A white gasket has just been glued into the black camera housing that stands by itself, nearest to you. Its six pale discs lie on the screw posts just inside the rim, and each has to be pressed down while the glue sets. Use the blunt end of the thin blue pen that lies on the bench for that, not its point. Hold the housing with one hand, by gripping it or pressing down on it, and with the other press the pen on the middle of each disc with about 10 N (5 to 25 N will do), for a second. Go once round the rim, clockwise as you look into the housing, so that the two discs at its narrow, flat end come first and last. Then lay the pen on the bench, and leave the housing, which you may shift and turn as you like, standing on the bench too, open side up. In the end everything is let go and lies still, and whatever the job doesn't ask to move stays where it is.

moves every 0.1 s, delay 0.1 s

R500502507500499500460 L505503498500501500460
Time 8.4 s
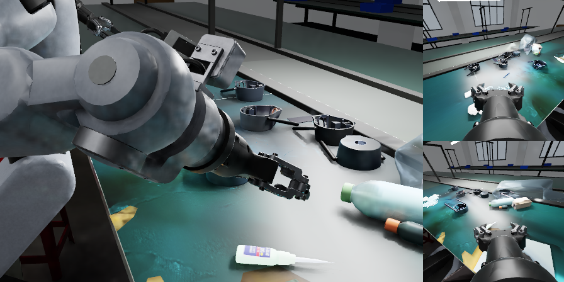C521 R526567382553559561576500435090e402537357 L426562648583556490487502401090e315538581

R500503515500498500460 L510506496500502500460
R500507534501496500460e498490498 L523515489500504501460
R500510549502494499460e499489497 L533521484501506501467e506489515
R496518563501491500460 L542528478501509502479e510487521
R496519571502490500463 L544534476500510504490
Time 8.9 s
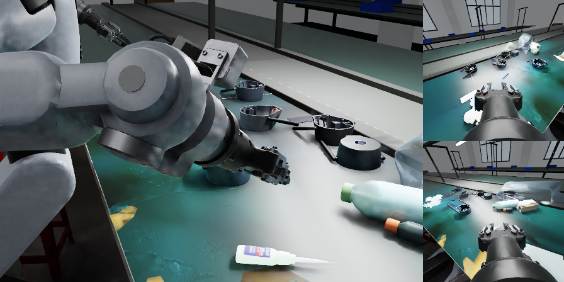C521 R527569393551558564578500438037e401535357 L434567645582556487482503402038e317537584

R497517576503489500478 L548535475500511503500
R497517575503489500493 L548534475501511502500
R497518574502489499500 L546535476500511503500
R496519574503488499500 L545535476500512503500
R496520574503487500500 L544536477501513503500
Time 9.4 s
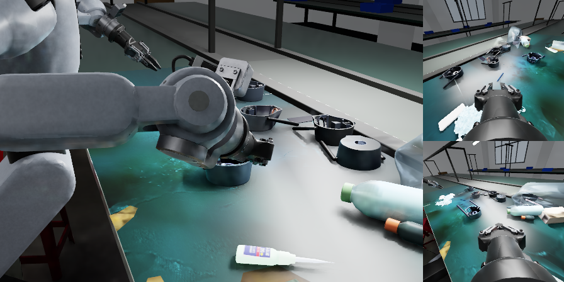C521 R527579432538554575589501454000e413534355 L460585632575560472463504407028e331530601

R496522572503487500500 L543538477501513504500
R495523571503486499500 L542539478501514505500
R494525570503486500500 L539541478502515505500
R495528566502485500500 L535544480503516506500
R495531562502484500500 L531548479503517507500
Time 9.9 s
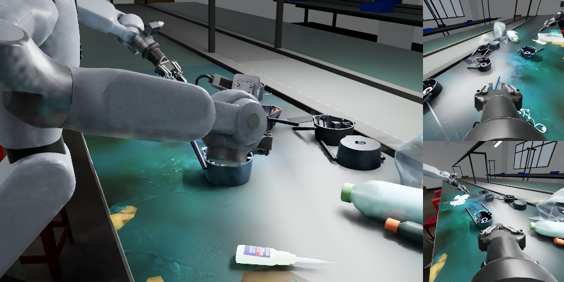C521 R526588465523548585596501473000e439524353 L482599621565562457443504418028e359511619

R495534550501484500500 L525543482503517507500
R493537542500485500500e577483560 L519537485502516506500
R497530533501488500500e550507544 L514526491502513504500
R499522528502489500500 L509520494502510503500
R501516516501492500500 L505512498501506502500
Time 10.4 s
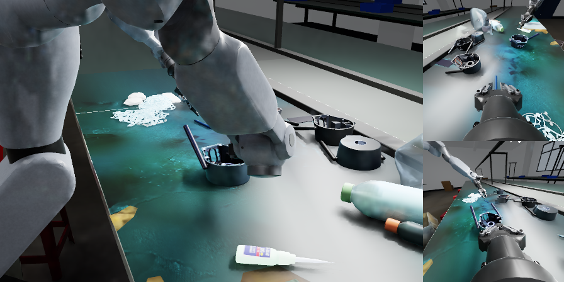C521 R523601493498543590600501502000e486501379 L495618610544570443420500439028e400505622

R501511509501495499500 L503508499501504501500
R501505503e503508502 L501504500
R500502501e499505498
hold
hold
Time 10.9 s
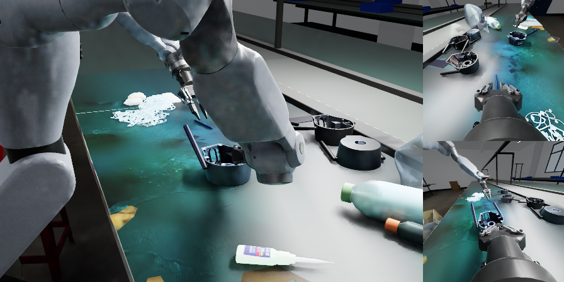C521 R524605497492542590600500508000e492505385 L496620610540571442418500443028e406507621

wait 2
L503500496
L505500493
L508503487499499500500
L510506484500498500500
L506509486500498500500
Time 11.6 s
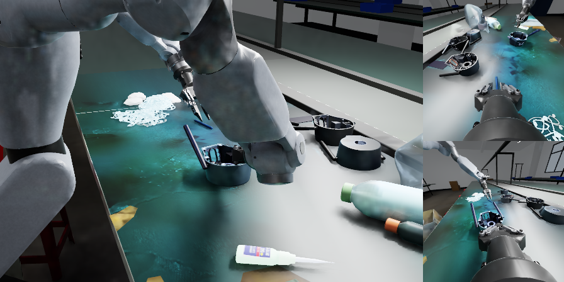C521 R524605497493542590600500508000e491505385 L499621607541571442418500442028e407507621

L502509491
L500510497
L501509499
L500507502
L499507503
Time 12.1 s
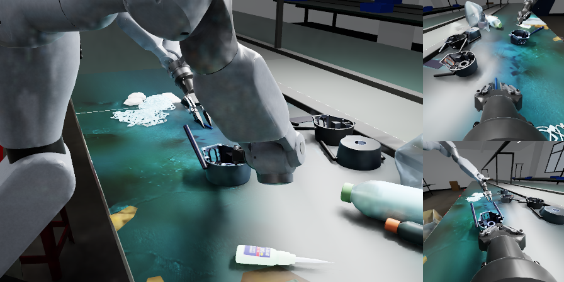C521 R524605497493542590600500508000e491505385 L500625603542571443419500442028e409508620

L497506503500499501472
L496506502500499502472
L496506502500499502483
L497505502501499501493
L497505502501500501493
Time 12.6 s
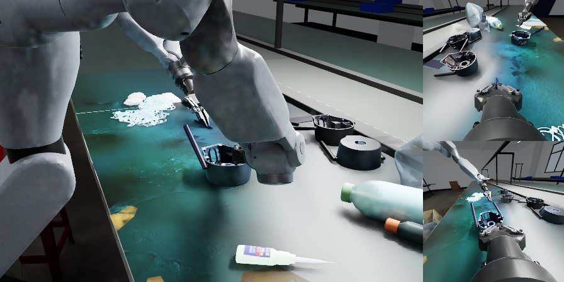C521 R524605497493542590600500508000e491505385 L501626604542570442419500441008e409509620

L496505502501500501493
L496505502
L496505502
L496505502
L496505502
L496505502
L496505502
L496505502
L496505502
R499500502 L496499501501501500493
R498500504 L496492501502503499493
R496502508 L497484498506510491493
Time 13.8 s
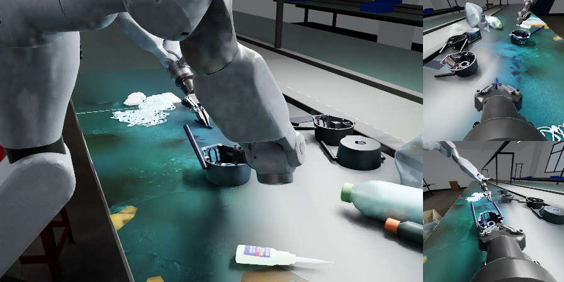C521 R524605497493542590600500508000e492505385 L500625604542570443418502443008e408509620

R493504512 L502477494510517483493
R493507511e502509501 L502476489512518481493
R494508508e501511500 L502476486512518480493
R498507504 L502476481512517480493e470497505
R500505502 L503477479513516481493e468501504
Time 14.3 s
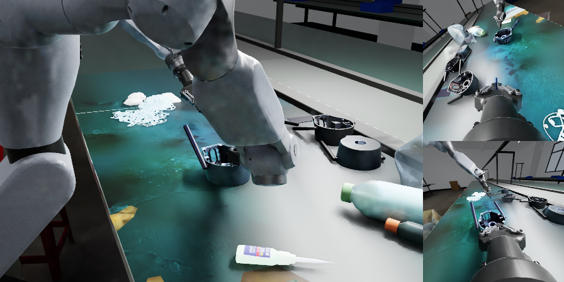C521 R521608501492542590600500508000e493508386 L500616600546569444411537473008e400504622

R501504502 L506475474513516480493
R500504501 L507475472513517480493
R500505501e499507498 L504478470513518481493
R500506501e498509497 L505479469514518482493
R501506501 L505481467515520482493
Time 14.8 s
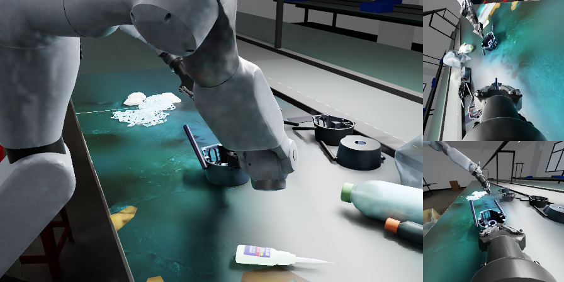C521 R521610501492542590600500509000e493510387 L502606589552567447427567513008e389504623

R501507500 L506482466515521482493
R500509498 L506484465515523482493
R500511497 L506485465515525482493
R500510497 L506487464515527482493
R500510496 L505489464515528482493
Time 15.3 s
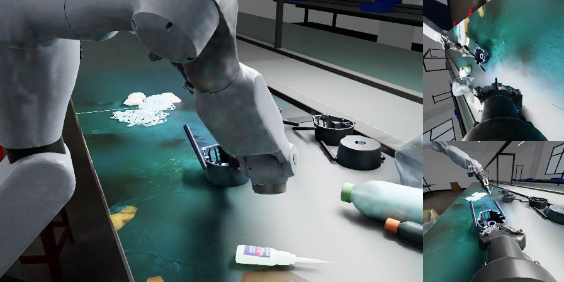C521 R522611502492540591600499509000e493512387 L504599572550566444467575558008e389503623

R500510496497501501500e497505496 L505491463515530481493
R499510496497501501500e497506496 L505492463514531481493
R499510495 L505495464513530481493
R499510495 L506496466513530481493
R499510495 L505499467513529481493
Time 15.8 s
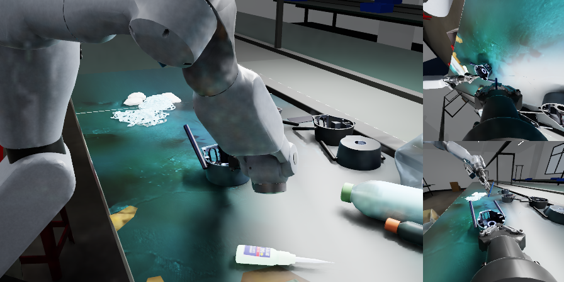C521 R522611503492540591600499509000e493513386 L506595554540566436530556577008e400501622

R499510495 L506499468513528480493
R499510495 L504502469513527480493
R499510495 L504503468512526480493
R499510495 L503504471511523481493
R499510495 L502506475510521483493
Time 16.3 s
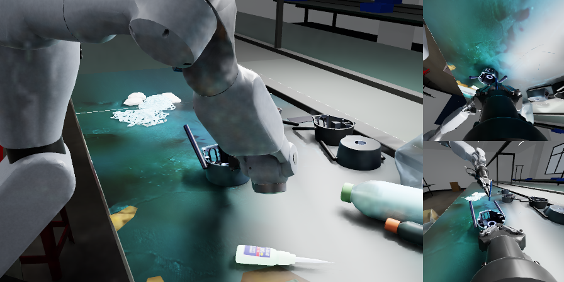C521 R522611503492540591600499509000e493513386 L509596538533569435579518559008e413498618

R499510495 L501508478507514488493
R499510495 L502509479504508493493
R499510495 L500510483501504497493
R499510495 L500508487
R499510495 L500504494
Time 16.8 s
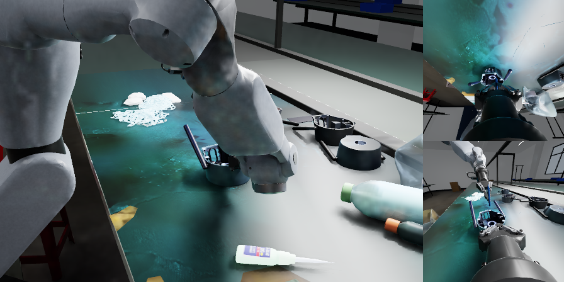C521 R522611503492540591600499509000e493513386 L510600528532569435590500544008e420498615

R499510495 L500500498
R499510495
R499510495
R499510495
R499510495
R499510495
R499510495
R499510495 L500507501
R499510495 L500514501
R499510495 L499515502
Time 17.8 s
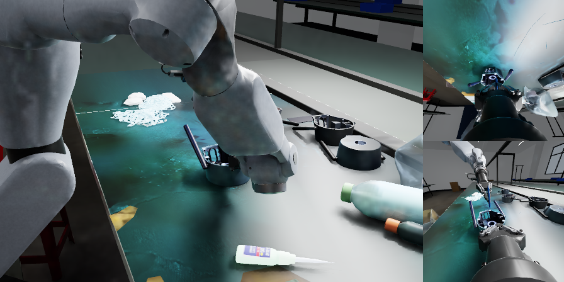C521 R522611503492540591600499509000e493513386 L510602527532569435590500544008e421499615

R499510495 L499511501
R499510495 L498509502
R499510495 L494511503
R499510495 L494510504
R499510495 L494510504
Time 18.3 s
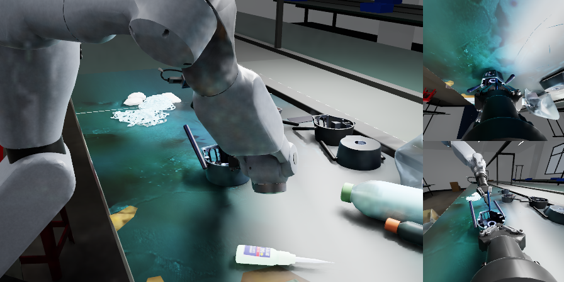C521 R522611503492540591600499509000e493513386 L509606528532568434590499544008e422501615

R499510495 L494510504
R499510495 L495509504
R499510495 L495509504
R499510495 L495509504
R499510495 L495509504
R499510495 L495509504
R499510495 L495509504
R499510495 L495509504
R499510495 L495509504
R499510495 L495509504
R499510495 L495509504
R499510495 L495509504
R499510495 L494511504
R499510495 L492513505
R499510495 L493513505502500502493
R499510495 L493513505502500503493
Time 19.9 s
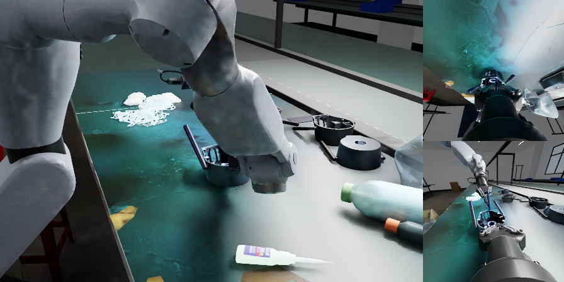C521 R522611503492540591600499509000e493513386 L509606528533567434590499544008e422501615

R499510495 L493512505502500503493
R499510495 L493512505502500503493
R499510495 L493512505502499503493
R499510495 L493512505502499503493
R499510495 L493512505502500502493
R499510495 L493512505502500502493
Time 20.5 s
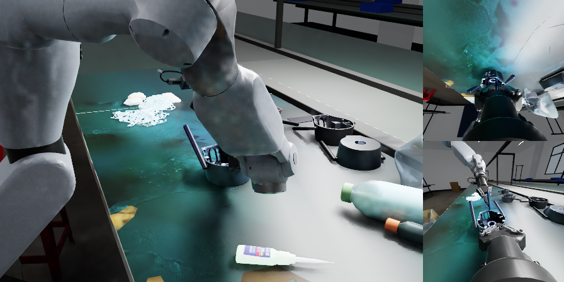C521 R522611503492540591600499509000e493513386 L509606528533567434590499544008e422501615

R499510495 L493512505502500503493
R499510495 L493512505502500503493
R499510495 L493512505502500503493
R499510495 L493512505502500502493
R499510495 L493512505502500502493
R499510495 L497504502502500503493
R499510495 L502496499502500503493
R499510495 L508491495
R499510495 L515487492
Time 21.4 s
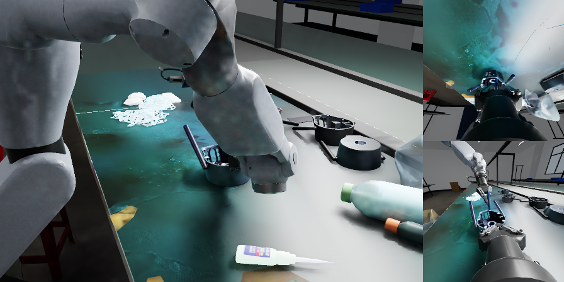C521 R522611503492540591600499509000e493513386 L509605527531569435590501544008e424500614

R499510495 L525491486
R499510495 L531497482
R499510495 L525505485
R499510495 L516510492
R499510495 L507511498
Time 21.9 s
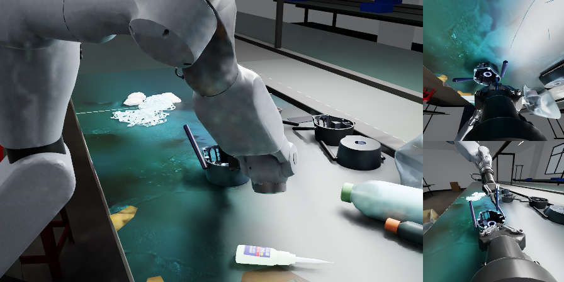C521 R522611503492540591600499509000e493513386 L520603520531569435590501543008e433500609

R499510495 L502508499
R499510495 L498510502
R499510495 L494513503
R499510495 L493512504
R499510495 L492513504
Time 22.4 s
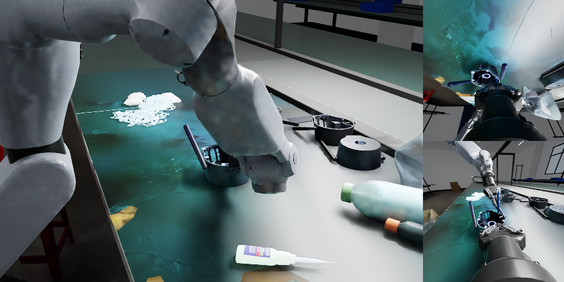C521 R522611503492540591600499509000e493513386 L521606520532568434590500543008e434502608

R499510495 L493513504
R499510495 L493513504
R499510495 L493513504
R499510495 L493512504
R499510495 L493512504
R499510495 L493512504
R499510495 L493512504
R499510495 L493513504
R499510495 L493512504
R499510495 L493512504
R499510495 L493512504
R499510495 L493512504
R499510495 L497504502
R499510495 L502496500
R499510495 L504491492
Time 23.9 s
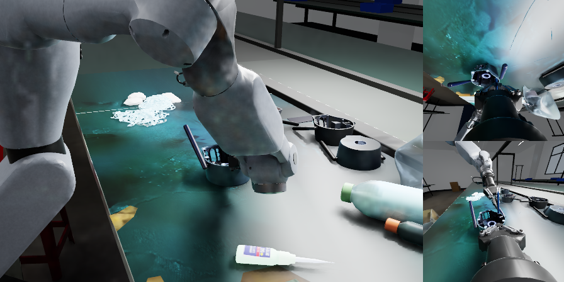C521 R522611503492540591600499509000e493513386 L521606520532568434590500544008e435502608

R499510495 L508487485
R499510495 L511491472
R499510495 L515497464
R499510495 L511504471
R499510495 L506510483
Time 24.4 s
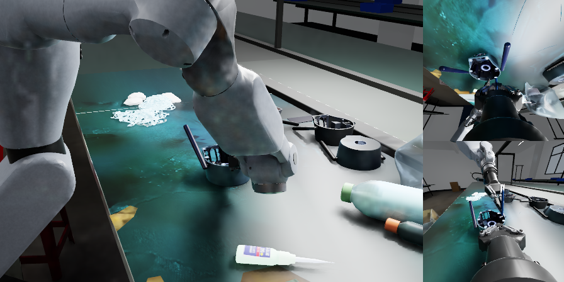C521 R522611503492540591600499509000e493513386 L526602509531569435590500543008e441500603

R499510495 L503511495
R499510495 L501509497
R499510495 L498510502
R499510495 L493513504
R499510495 L492512504
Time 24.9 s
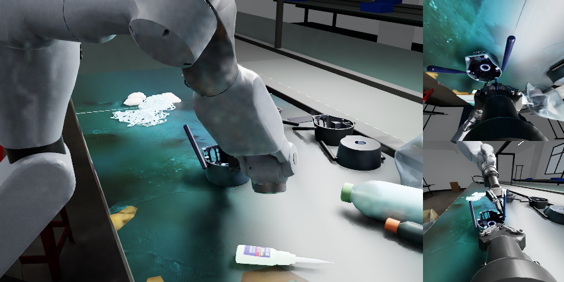C521 R522611503492540591600499509000e493513386 L527606506532569434590500543008e444502600

R499510495 L491514505
R499510495 L492514505
R499510495 L492514505
R499510495 L492514505502500502493
R499510495 L492513505502500502493
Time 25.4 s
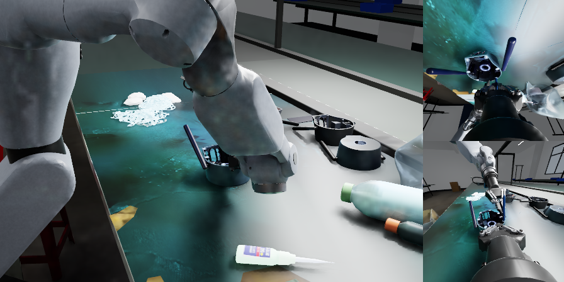C521 R522611503492540591600499509000e493513386 L527606506533567434590499544008e443503601

R499510495 L492513504502500503493
R499510495 L492513504502500503493
R499510495 L492513505502500503493
R499510495 L492513505502500502493
R499510495 L492513505502500502493
R499510495 L492513504502500503493
R499510495 L492513504502500503493
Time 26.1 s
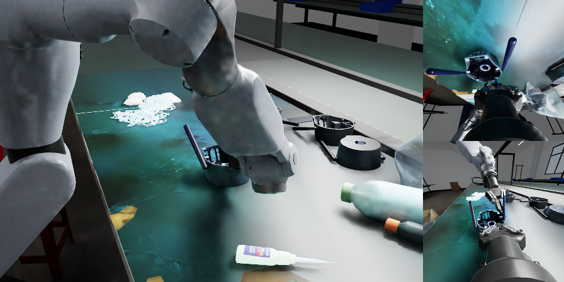C521 R522611503493540591600499509000e493513386 L527606506533567434590499544008e443503601

R499510495 L492513505502500503493
R499510495 L497505502502500503493
R499510495 L501496500502500503493
R499510495 L492491494
R499510495 L484487489
R499510495 L467491479
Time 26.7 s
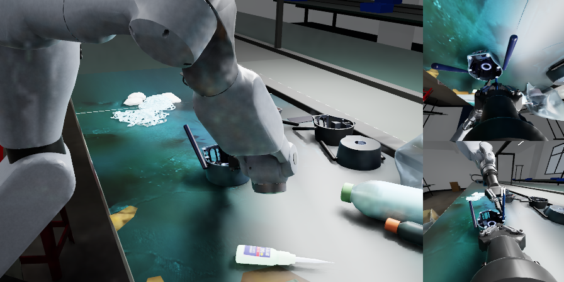C521 R522611503493540591600499509000e493513386 L525604505532569435590501544008e443501601

R499510495 L457497474
R499510495 L461505477
R499510495 L474510486
R499510495 L489511495
R499510495 L495510498
